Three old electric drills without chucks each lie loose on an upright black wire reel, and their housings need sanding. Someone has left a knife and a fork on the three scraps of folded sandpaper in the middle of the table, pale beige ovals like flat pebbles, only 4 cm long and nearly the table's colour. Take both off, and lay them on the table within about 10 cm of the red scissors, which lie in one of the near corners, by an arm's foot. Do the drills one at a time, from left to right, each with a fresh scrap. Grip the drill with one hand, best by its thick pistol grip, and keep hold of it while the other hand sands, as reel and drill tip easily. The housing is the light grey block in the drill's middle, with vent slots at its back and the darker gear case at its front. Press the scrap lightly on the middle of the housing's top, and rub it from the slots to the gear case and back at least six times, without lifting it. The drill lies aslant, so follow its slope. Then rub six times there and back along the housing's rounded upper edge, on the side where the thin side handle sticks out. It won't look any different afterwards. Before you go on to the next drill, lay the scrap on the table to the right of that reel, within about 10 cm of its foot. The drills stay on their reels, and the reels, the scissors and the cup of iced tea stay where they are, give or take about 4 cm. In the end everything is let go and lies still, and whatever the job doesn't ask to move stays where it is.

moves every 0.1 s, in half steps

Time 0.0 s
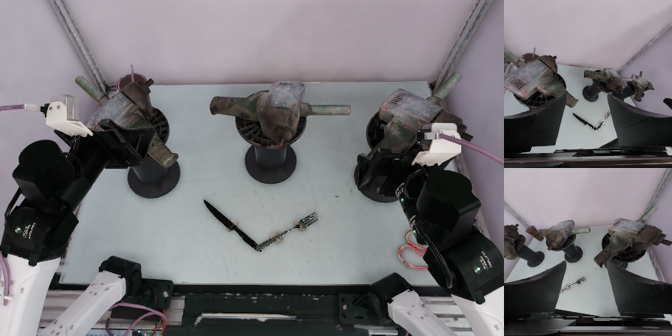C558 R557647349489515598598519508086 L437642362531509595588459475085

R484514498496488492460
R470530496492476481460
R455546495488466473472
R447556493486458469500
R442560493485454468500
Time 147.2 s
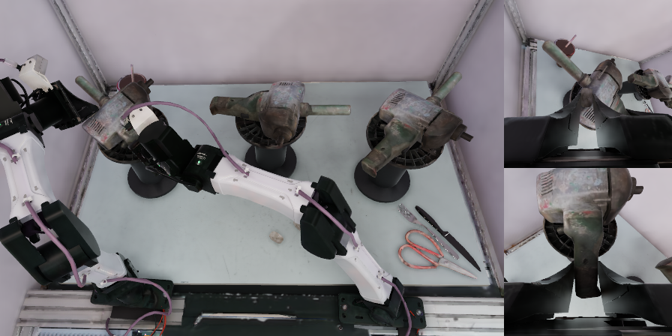C558 R434681380441542569571487569046 L396668399534540585588455486024

L491510460490496497490
L501508473492500497490
L512504484495502496490
L521502493497506495490
L524500499497506495490
L526498503497506495490
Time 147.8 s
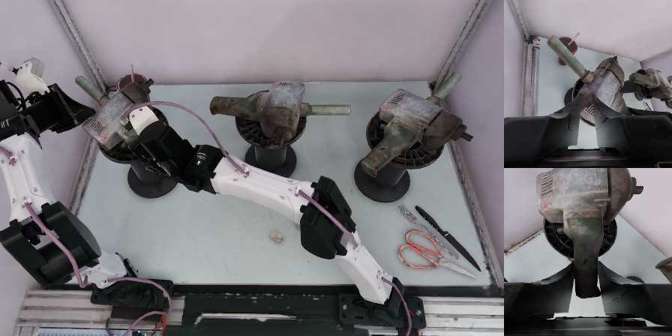C558 R434681380441542569571487569046 L395668398532541585588455488024

L532496508499508494490
L534496512498508493490
L534498514498508493490
L532498515496508492490
L530500516496508492490
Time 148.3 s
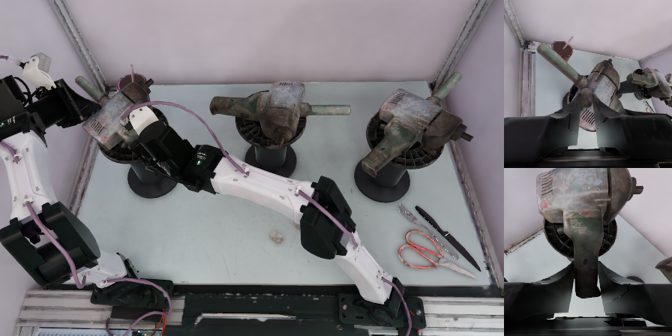C558 R434681380441542569571487569046 L399667400535539585588456483024

L529500518495508491490
L529500515495508491490
L529500515493508492490
L530500514493506492490
L533500516495506493490
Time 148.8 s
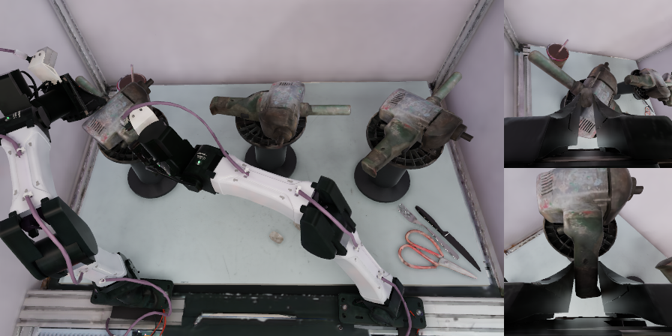C558 R434681380441542569571487569046 L402666404539537584587456480024

L533500516495506493490
L530502516495506493490
L529502518493506492490
L528504519493506492490
L528504519493506492490
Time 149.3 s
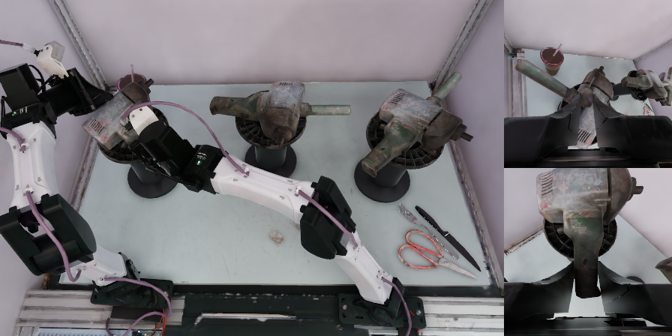C558 R434681380441542569571487569046 L406665408542535584586455476024

L528504519493506492490
L529504518493506492490
L529504518494506495490
L528504517494504495490
L516508505492502494490
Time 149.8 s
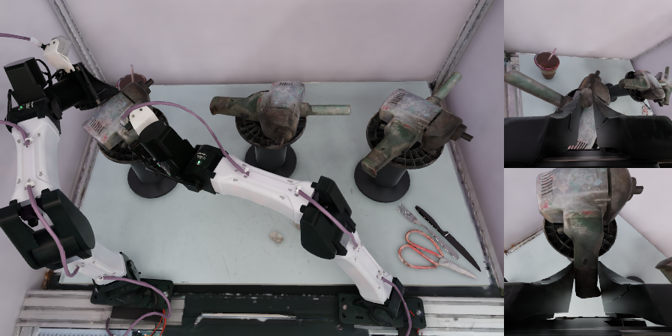C558 R434681380441542569571487569046 L409664411545534583585455472024

L505512497491498495490
L496514486488496496490
L491516483488496496490
L486518476488494496490
L485520470488494496490
L480522464487492497490
L477522461487492497490
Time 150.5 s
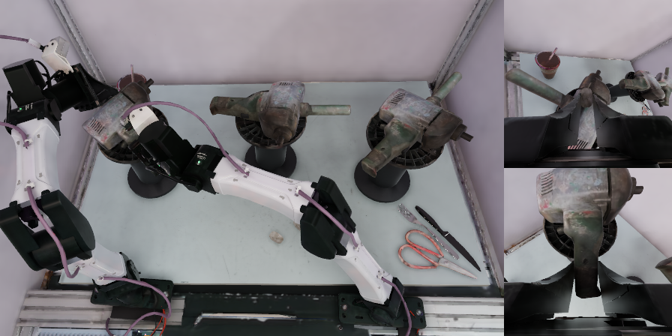C558 R434681380441542569571487569046 L408664410544534583585455474024

L478522460487494497490
L480522461487494497490
L481522460487494497490
L483520461486494499490
L484520459486494499490
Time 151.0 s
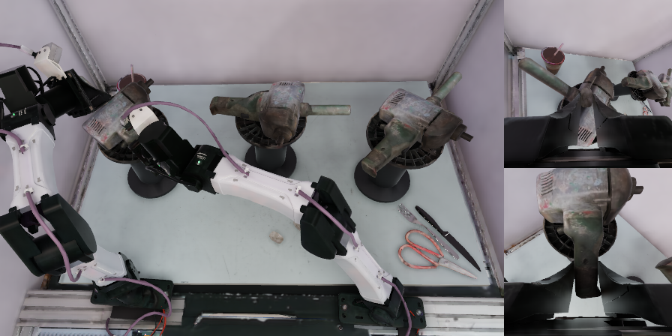C558 R434681380441542569571487569046 L404665407541535584586454477024

L484518459487494497490
L482518458487494497490
L482518458487494497490
L482518458488494499490
L485516458488494499490
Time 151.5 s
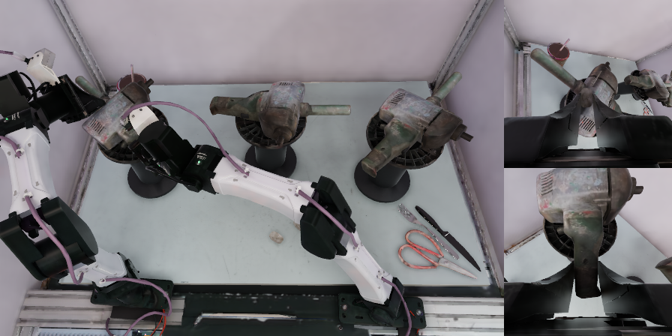C558 R434681380441542569571487569046 L400667403537538585587455482024

L485514458488494499490
L487514459490496497490
L485514460490496497490
L485514460490496497490
L487512459490496497490
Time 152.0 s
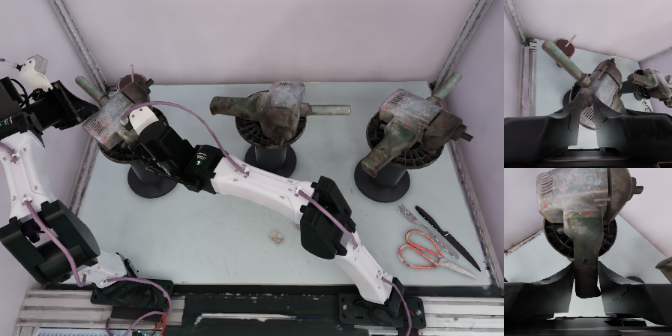C558 R434681380441542569571487569046 L396668399534540585588455486024

L490510461491496498490
L502506471492500497490
L514502483495502496490
L521500493495504496490
L525500497497506495490
L526498503497506495490
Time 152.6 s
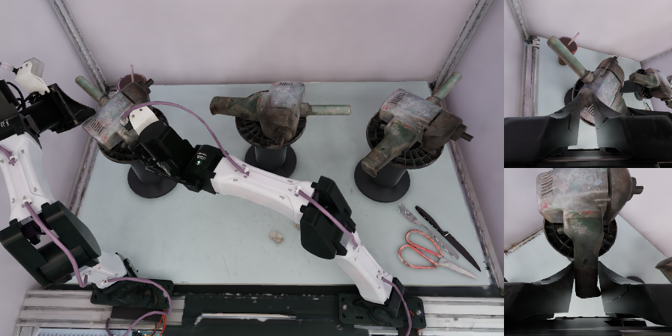C558 R434681380441542569571487569046 L395668398533541585588455487024

L532496508498508496490
L534496512498508493490
L533496513498508493490
L532498515496508492490
L530500516496508492490
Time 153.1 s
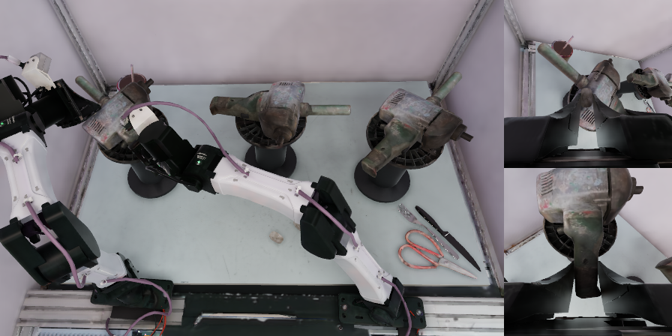C558 R434681380441542569571487569046 L398667400535539585588456483024

L532500518495508491490
L530500516495506491490
L529500515495506491490
L529500515493506492490
L530500516493506492490
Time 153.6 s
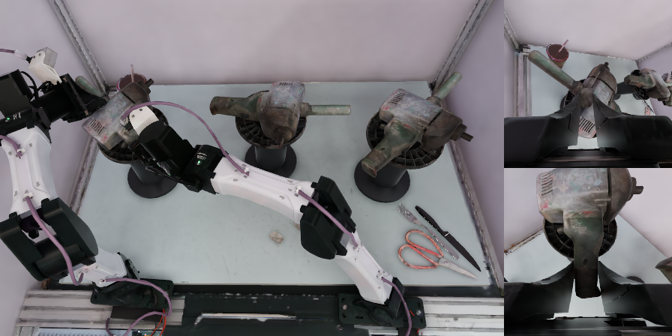C558 R434681380441542569571487569046 L402666404538537585587456480024

L532500518493506492490
L530502516495506493490
L530502516495506493490
L529502518493506492490
L529502518493506492490
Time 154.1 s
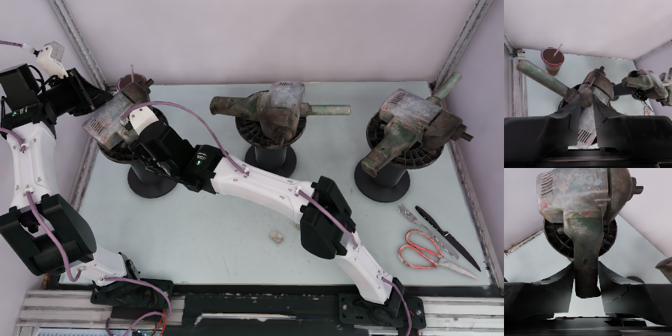C558 R434681380441542569571487569046 L405665407541535584586456476024

L529504518493506492490
L530504516493506492490
L531504519495506493490
L529504518494506495490
L518506506492502494490
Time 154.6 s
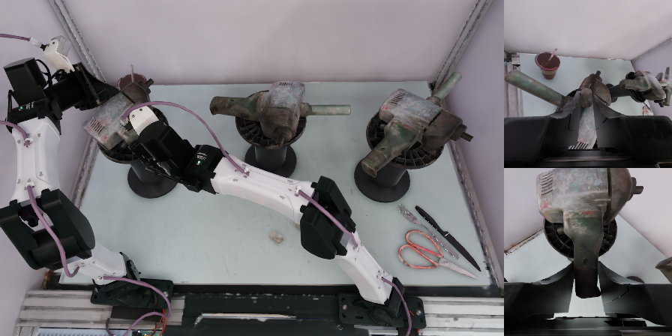C558 R434681380441542569571487569046 L409664411544534583585455473024

L508510493489500494490
L498514483488498496490
L493514479488496496490
L488516473488496496490
L488518467488496496490
L484520462485494496490
L481520460485494496490
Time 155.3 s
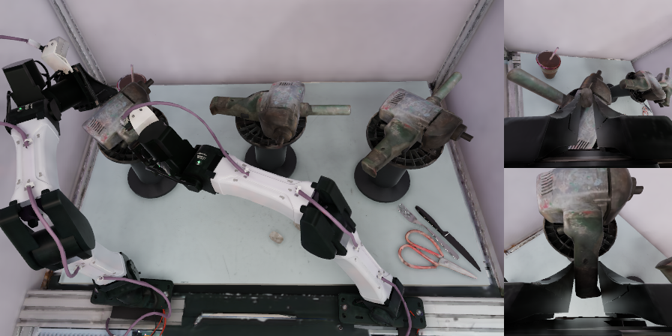C558 R434681380441542569571487569046 L407665410543534583585454474024

L482520458487494497490
L482520458487494497490
L483518456488494499490
L487518459487496497490
L487518459487496497490
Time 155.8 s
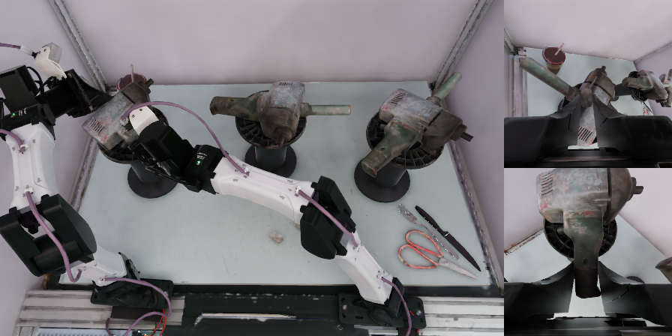C558 R434681380441542569571487569046 L404665407540536584586455478024

L485518460487496497490
L485518458488496496490
L485516458490496497490
L486514456490496497490
L488514457490496497490
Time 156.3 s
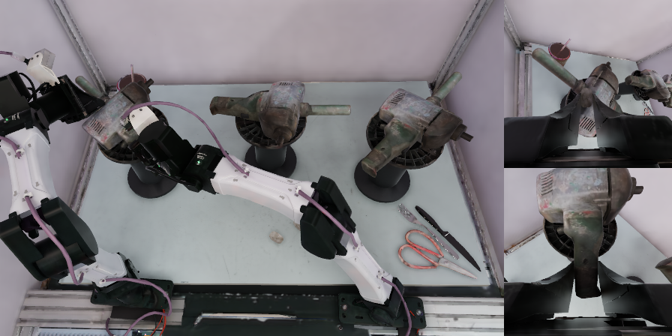C558 R434681380441542569571487569046 L400667403537538585587455482024

L488514457490496497490
L488512457490496497490
L489512459490496497490
L489512459490496497490
L489510459490496497490
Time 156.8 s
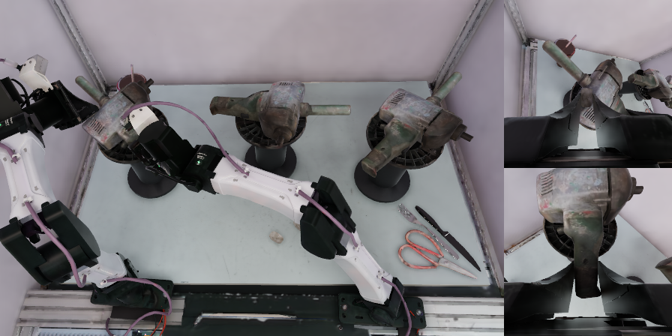C558 R434681380441542569571487569046 L396668399533540585588455486024

L491510460490498497490
L495502471492500497490
L500492480494502495490
L504484488494502495490
L503478492495504496490
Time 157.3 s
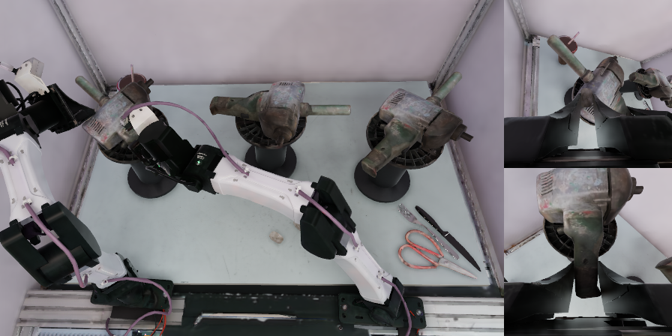C558 R434681380441542569571487569046 L395668397533542585588455488024

L502474497497504495490
L501478498
L504482495
L503486492
L502486494
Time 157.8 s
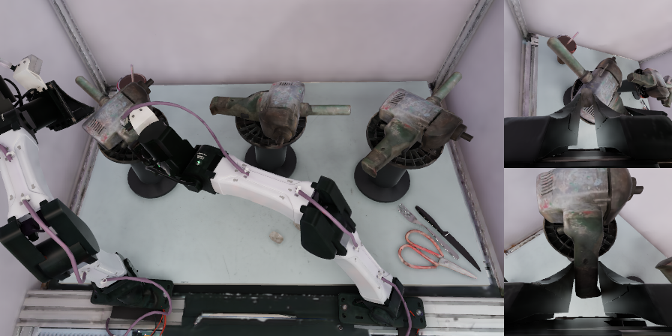C558 R434681380441542569571487569046 L395667398534543584588453488024

L502484494
L502484494
L501486496
L500492497
hold
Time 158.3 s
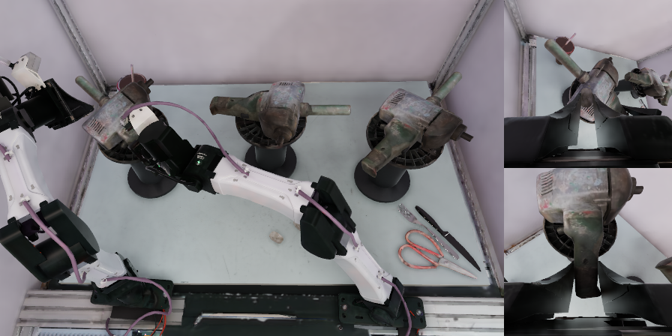C558 R434681380441542569571487569046 L396665397535542584587453487024

hold
hold
hold
hold
hold
R500500500500500500530
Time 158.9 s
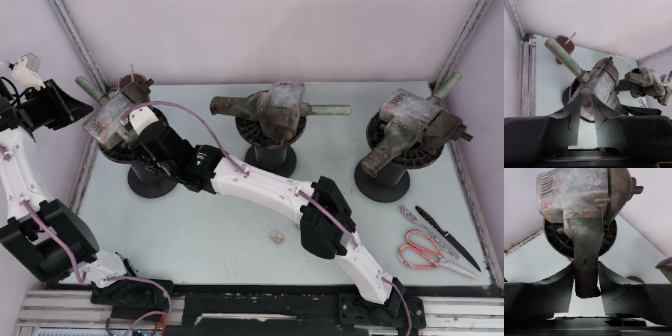C558 R434681380441542569571487569046 L395665397535542584587452487024

R498500499500500500530
R500500500500500500529
R505500497
R508496496
R508494496
R510494497
R520474480 L495490503
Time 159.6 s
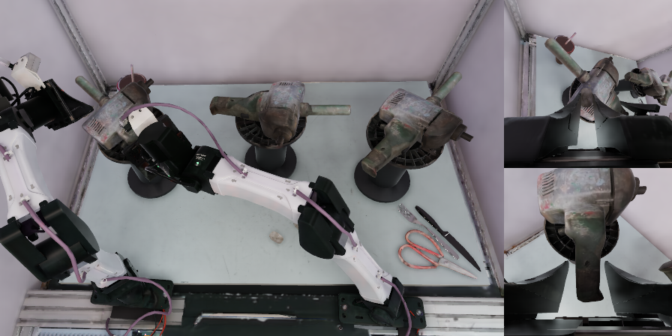C558 R433682381440542568571487570075 L395665397535542584587452487024

R533452465498500496500 L491480505499498502490
R544436451496498499500 L500474510499492512490
R548410439498494506500 L513478510500486520490
R553422440497492510500 L545488505502480527490
R552450447494490511500 L571488497505478532490
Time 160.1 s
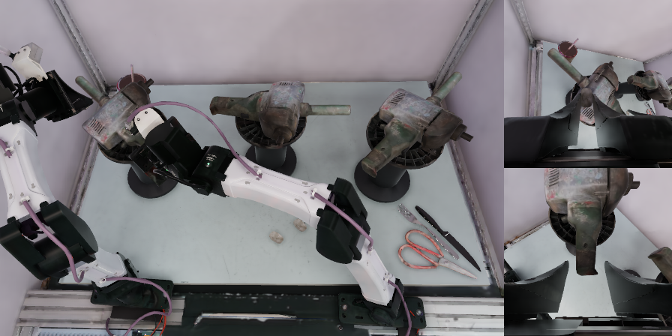C558 R441677373440546565568487572075 L398661400529544585591461489024

R549490457491490508500 L582482486514472534490
R544516463490490510500 L575480483520468533490
R546528470490490510500 L561482490523466529490
R551522474493492512500 L554486497523466526490
R555508482495494516500 L550488511521470522490
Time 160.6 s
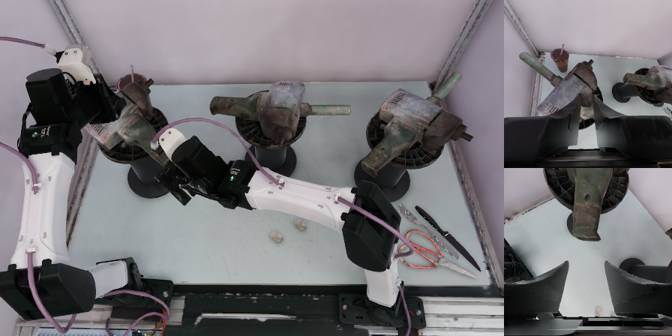C558 R453689365439555557563490577075 L419657395517539591598481490024

R554500487498496519500 L549488518521472519490
R552498485501496518500 L547496522522476517490
R551504484501496518500 L547506522522476515490
R552510480500496516500 L543524516520476513490
R553510481500496516500 L539532513521474512490
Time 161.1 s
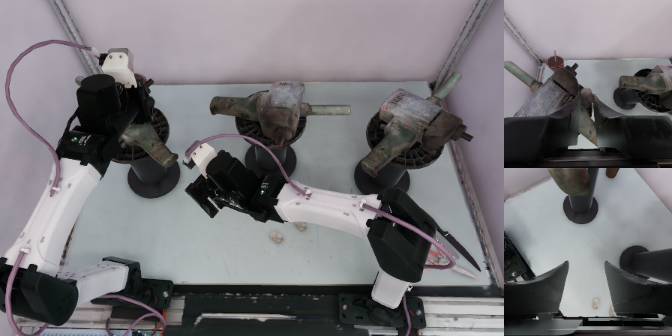C558 R465698361437556554561493579075 L433659398511533594599493491024

R553510481500494516500 L531542512518468516490
R553510481500494516500 L525546510517462521490
R548510482502494514500 L524542514515456527490
R544510483502494514500 L525548520510452533490
R538508484503494512500 L527552521506450535490
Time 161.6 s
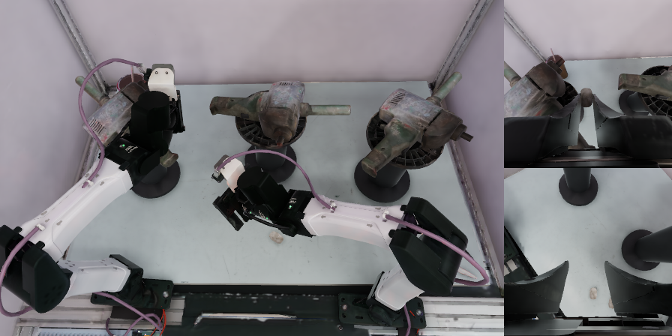C558 R480708356436557551560497580075 L446671400495530595599510502024

R537506486503494512500 L528552517506450535490
R533504488506494512500 L524548511509452527490
R529502490506494512500 L524540509514456521490
R526500493506496512500 L518538506517460511490
R525498494504496511500 L515542507519464502490
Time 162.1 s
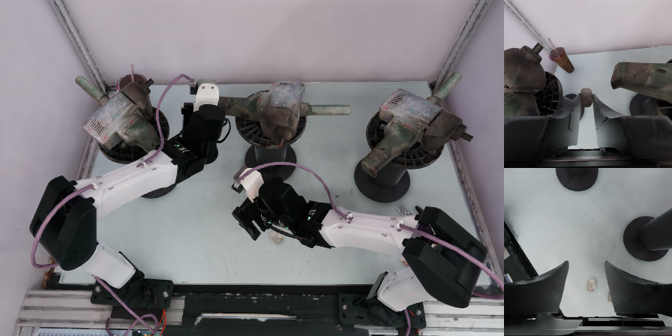C558 R489714353434557549559500581075 L455687403473528592594529518024

R523498493505496509500 L510550503519468495490
R523498493505496509500 L504562501517472491490
R522500492505494509500 L495576493516474487490
R523500493505496509500 L490588490514476486490
R521500493505496509500 L486592486514478483490
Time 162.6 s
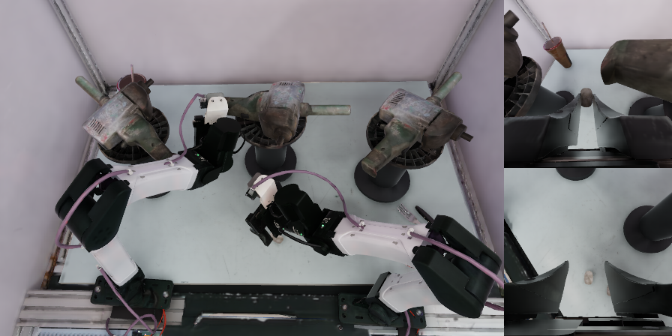C558 R495718350433556548559501581075 L458699406466525590592526528024

R519500492505496509500 L484590485513480480490
R519500492505494509500 L478588483513480477490
R521502493505494509500 L475586480514480476490
R519502492505494509500 L469586478514480476490
R517502491507494508500 L461586475514480476490
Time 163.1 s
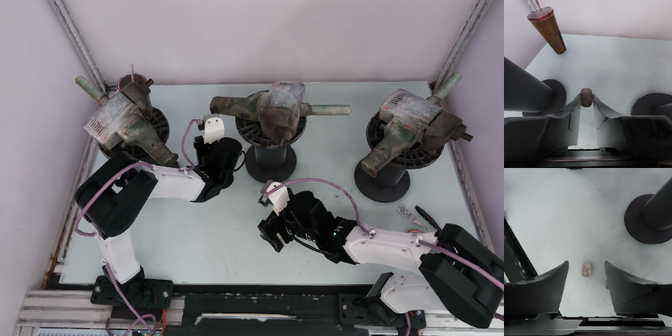C558 R501722348432555548558502581075 L457717404464527589593516533024

R507494495507496508500 L465556480513482480490
R505494497507496508500 L464548482512484481490
R506494499507496508500 L465538483512484481490
R508498499505496507500 L463546479510486485490
R503494500505498507500 L468540480506488489490
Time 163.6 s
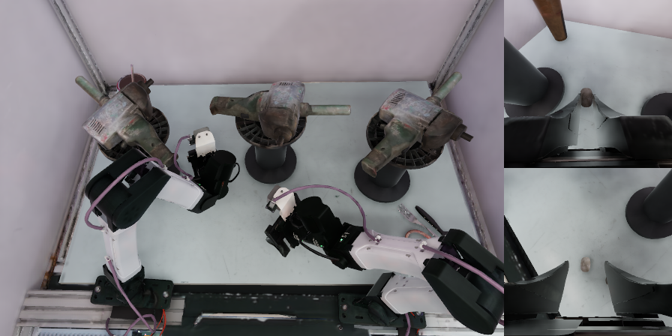C558 R505725346431555547557502582075 L453728401462528588592506538024

R497494500505498507500 L474536482505490494490
R496494502505498507500 L478528485505490494490
R497498500503498505500 L477530484504492495490
R497498500503498505500 L475530480501492498490
R497498500503498505500 L474528482501492498490
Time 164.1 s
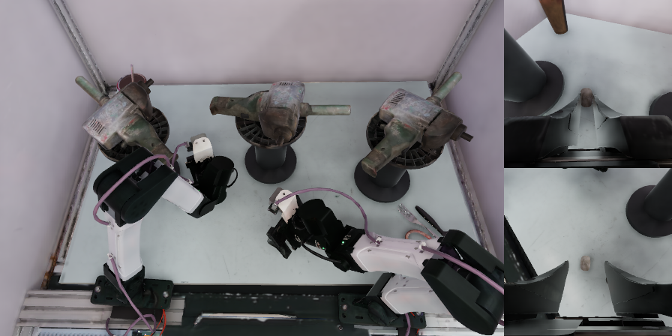C558 R506726345430554547557502582075 L451733400461528588592503540024

R499500502 L476524481501492498490
R499502502 L476524481500492500490
R498502503 L475526480500492500490
R496500502 L476520481500492500490
R495498503 L477516484500492500490
